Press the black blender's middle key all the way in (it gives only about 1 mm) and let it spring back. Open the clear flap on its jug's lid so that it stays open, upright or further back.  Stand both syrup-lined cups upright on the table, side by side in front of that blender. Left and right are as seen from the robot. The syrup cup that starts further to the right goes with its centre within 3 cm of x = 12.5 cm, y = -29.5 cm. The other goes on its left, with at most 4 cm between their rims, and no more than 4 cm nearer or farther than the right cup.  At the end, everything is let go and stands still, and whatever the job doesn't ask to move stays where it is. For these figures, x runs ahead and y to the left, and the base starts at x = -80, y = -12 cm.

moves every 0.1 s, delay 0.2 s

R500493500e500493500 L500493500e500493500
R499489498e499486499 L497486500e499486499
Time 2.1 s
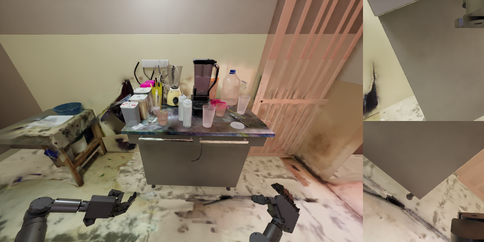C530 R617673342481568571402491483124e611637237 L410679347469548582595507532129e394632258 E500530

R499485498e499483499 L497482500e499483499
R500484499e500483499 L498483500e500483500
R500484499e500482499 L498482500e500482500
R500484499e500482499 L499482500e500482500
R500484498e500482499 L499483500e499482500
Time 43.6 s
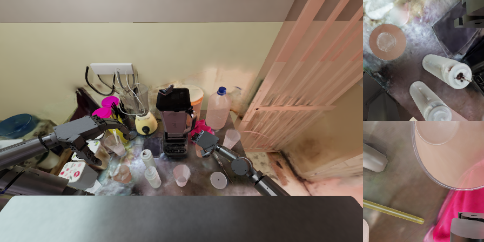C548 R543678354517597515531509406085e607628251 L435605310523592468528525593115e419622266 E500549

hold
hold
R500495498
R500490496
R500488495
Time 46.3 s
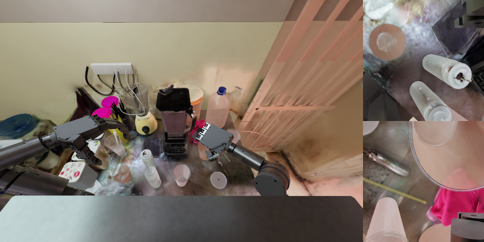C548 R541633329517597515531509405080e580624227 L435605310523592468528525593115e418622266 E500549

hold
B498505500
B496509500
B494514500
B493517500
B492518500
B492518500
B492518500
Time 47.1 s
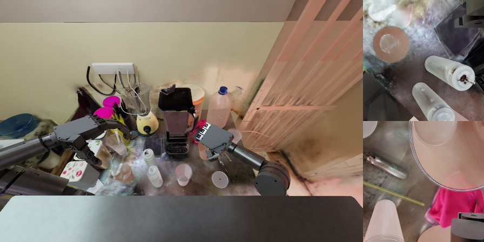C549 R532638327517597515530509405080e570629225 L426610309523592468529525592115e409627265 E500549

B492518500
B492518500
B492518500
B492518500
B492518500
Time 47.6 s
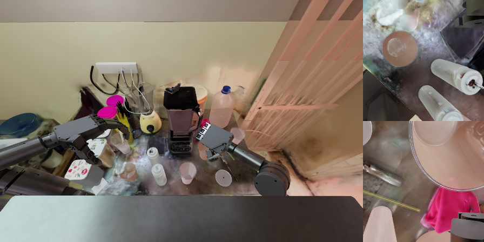C549 R531634327517597515530509405080e570625225 L425607309523592468529525592115e408624265 E500549

B491518500
B491518500
B491518500
B492518500
B492518500
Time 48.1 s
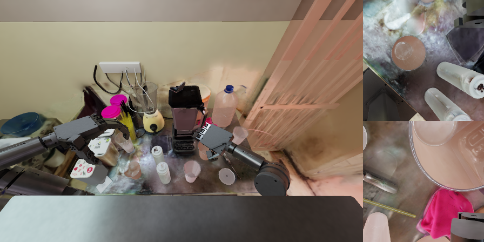C548 R532635328517597515530509405080e570626225 L426607310523592468529525592115e409624266 E500549

B492518500
B492518500
B492518500
B492518500
B492518500
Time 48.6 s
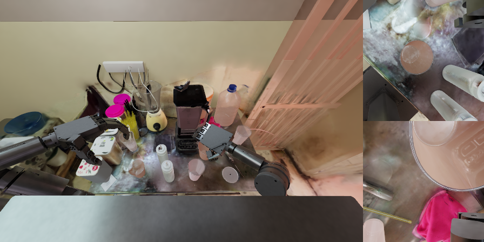C548 R537638331517597515529509405080e574629229 L430610315523592467530525592115e413627271 E500549

B491518500
B491518500
B491518500
B494513500
B496509500
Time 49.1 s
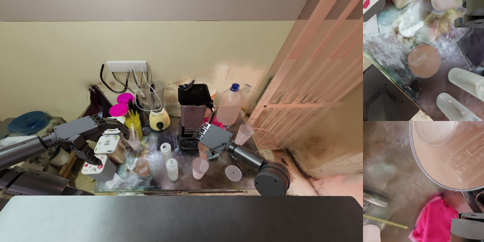C548 R532634330517597515530509405080e571625228 L426606312523592468529525592115e410623268 E500549

B498505500
hold
hold
hold
hold
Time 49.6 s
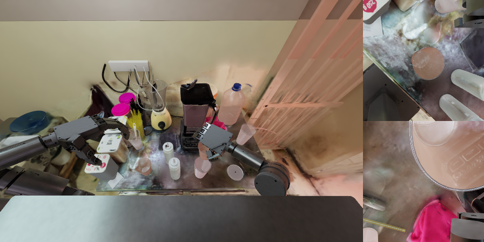C549 R536636327517597515530509405080e573626225 L429608309523592468529525592115e413625265 E500549

R493500502
R487500504
R476500507
R465500510500501500500e487495507
R463506511500502500500e490496507
R466513511
R475521508501502500500
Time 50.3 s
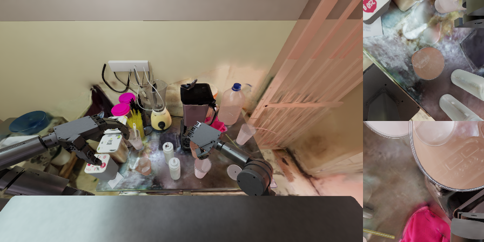C549 R521637331517597514529509405080e569625227 L430608309523592468529525592115e413625265 E500549

R483527506
R488530504500502500500e509504502
R491530503e511505503
R495523504
R496516502
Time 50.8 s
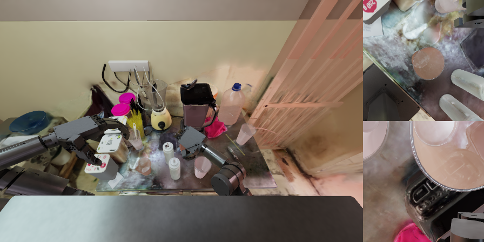C549 R512651334518597514526509404080e568624227 L430608309523592468529525592115e413625265 E500549

R497507501
hold
hold
hold
hold
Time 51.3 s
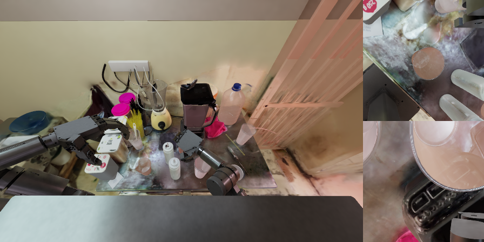C549 R511656335518597514526509404080e569624228 L430608309523592468529525592115e413625265 E500549

R501506499500502500500
R502513498
R502518497
R502521497499501500500
R502520498
R501518498
R501519498
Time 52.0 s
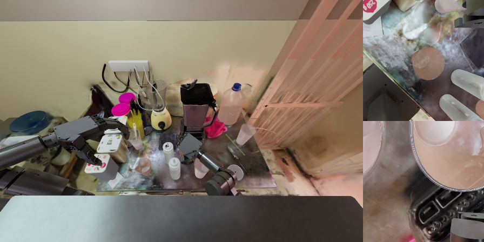C548 R510667336518597513524509403079e570627229 L428610311523592468528525592115e412627267 E500549

R501518498500499500500e513506505
R500515499e513506506
R501513500501498499500
R501508499
hold
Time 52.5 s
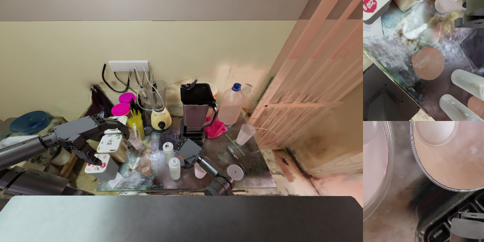C548 R510675335518597514526509404079e574629230 L428610311523592468528525592115e412627267 E500549

hold
hold
R500504500
R500508499
R500511498
R500512498
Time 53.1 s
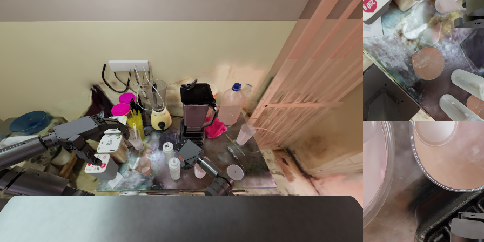C548 R510678335517597514526509404079e575629231 L428610311523592468528525592115e412627267 E500549

R500510499
R500507500
R500503500
R500500500
hold
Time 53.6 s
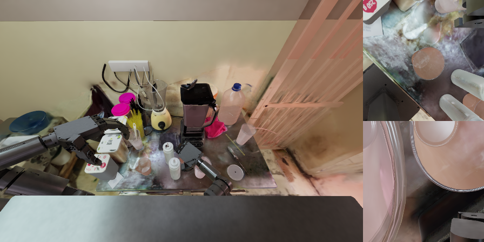C548 R511682334517597514526509404079e575629231 L428610311523592468528525592115e412627267 E500549

hold
R501500501501501499500
R502501502
hold
hold
hold
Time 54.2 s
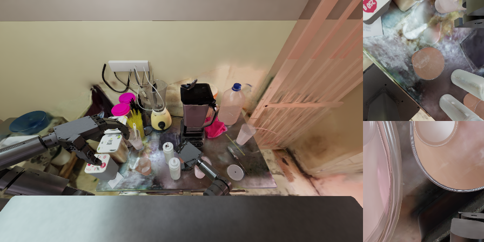C548 R511682335518597515525510404079e575629231 L428610311523592468528525592115e412627267 E500549

hold
R500501499500499500519
R500501498499499501519
R500500497499499500516
R499499495500499500510
R499495498500499500505
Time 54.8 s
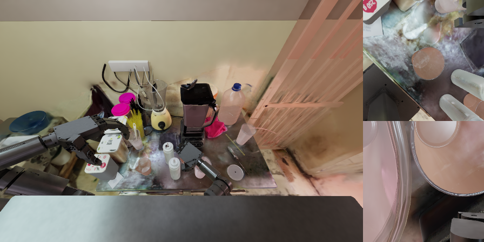C548 R511683334518597514526509404091e575629231 L428610311523592468528525592116e412627267 E500549

R499491501
R499487502
R500485502500501501500
R500484501500503501500
R499483500500504500500
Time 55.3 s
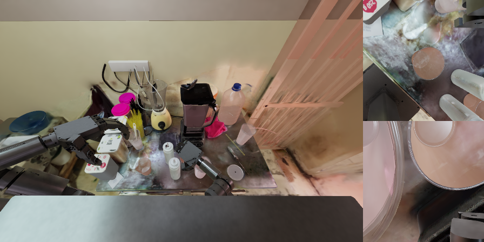C548 R511678334518597514527509404094e575629230 L428610311523592468528525592116e412627267 E500549

R497479502500503500500
R497476505500503500500
R497470506
R497466505
R501459503
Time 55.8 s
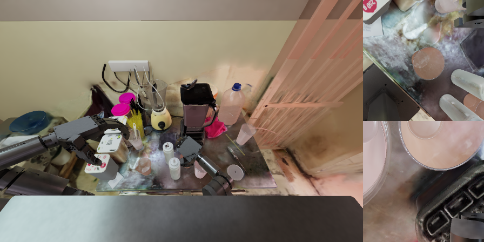C548 R510666336519597513521509403094e568626228 L428610311523592468528525592116e412627267 E500549

R505452500e501502505
R525458496500503501500e509505499
R543467494501505500500
R553477491500507500500
R558485489500509500500
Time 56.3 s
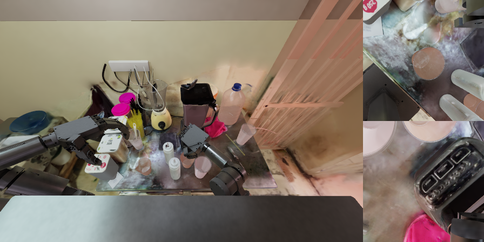C548 R520644336519597512516509402095e569626227 L428610311523592468528525592116e412627267 E500549

R560487488500509500500
R561486489500509500500
R554488490500508500500
R546489491500506500500
R532492494500504501500
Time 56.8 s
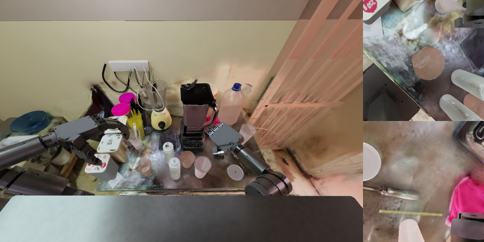C548 R553637330521597509499509400095e576628219 L428610311523592468528525592116e412627267 E500549

R518495496500503501500
R507498498
hold
hold
hold
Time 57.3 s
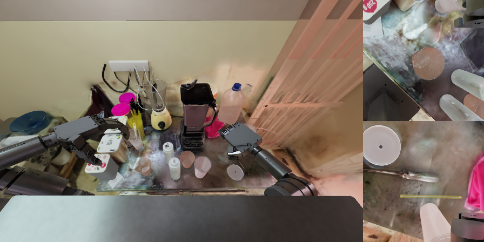C548 R562635328521597508494509401095e580629217 L428610311523592468528525592116e412627267 E500549

L500499501e500500499
L502498502502501499500e501500498
L504497504504501499500e502501496
L506494507505501499500e502501495
L508492509506502499500e501501495
L510491511507503498500e502502493
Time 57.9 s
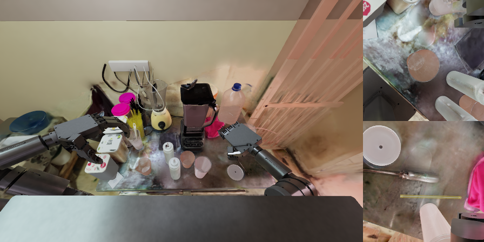C548 R562635328521597508495509401095e580629217 L430608313523593473530520593116e413627265 E500549

L511489512509503497500e503503491
L513487513510502497500e504503489
L515485514511502496500e505503487
L517483514511502495500e505503486
L518482514511501494500e505503485
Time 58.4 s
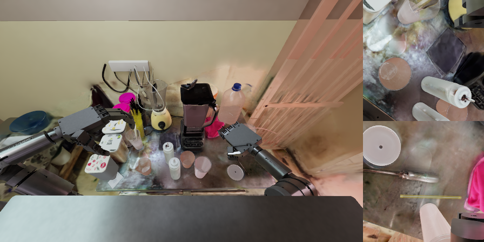C548 R562635328521597508495509401095e580629217 L436602320527596489535501594116e414629260 E500549

L517480515511500493500e505503483
L518480514511499492500e505503482
L518480513510498491500e505503480
L517481513509498490500e505502480
L515482513508496490500e505501480
